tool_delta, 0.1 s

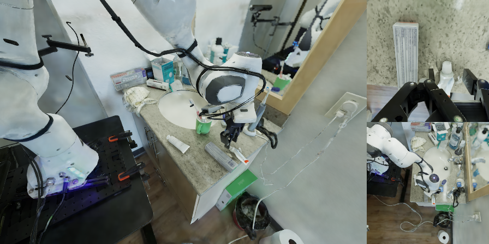R 207 469 360, 9 99 -11, 75 1 66, 49. Camera 518, 1 70 72, 100 -1 0

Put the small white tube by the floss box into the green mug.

R502504534500500501501
